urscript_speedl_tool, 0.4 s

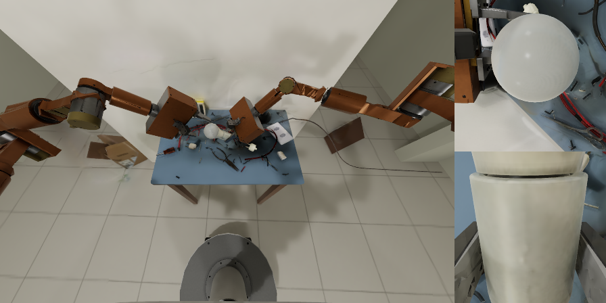R -6 505 343, -68 71 -18, -25 1 97, 35. L -99 411 318, 68 71 18, -68 71 -21, 80. Base. Head 0 62. Camera 640, 0 88 47, 100 0 0

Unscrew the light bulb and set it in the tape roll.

speedl(in_tool([0.000, 0.000, 0.000, 0.00, 0.00, 0.00]), a=5) # right
rq_move(255) # right
speedl(in_tool([-0.001, -0.003, 0.038, 0.00, 0.00, 0.39]), a=5) # left
rq_move(11) # left
set_base([0.000, 0.000, 0.000])
set_head([0.00, 0.00])
